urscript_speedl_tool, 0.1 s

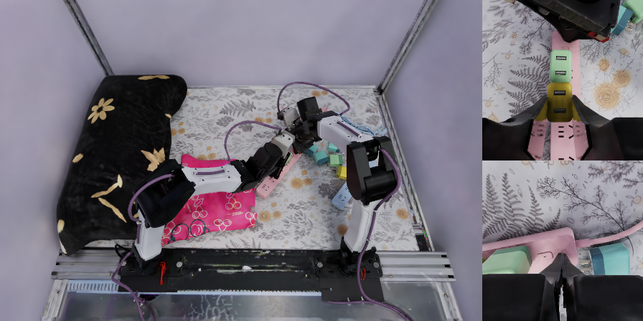R 182 907 581, -29 90 32, 77 2 63, 0. L 113 869 508, 54 51 67, 78 0 -63, 27. Camera 952, -2 86 51, 100 2 0

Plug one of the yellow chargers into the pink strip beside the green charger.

speedl(in_tool([0.000, 0.000, 0.000, 0.00, 0.00, 0.00]), a=5) # right
rq_move(255) # right
speedl(in_tool([-0.103, -0.012, 0.009, 0.03, -0.26, 0.07]), a=5) # left
rq_move(255) # left
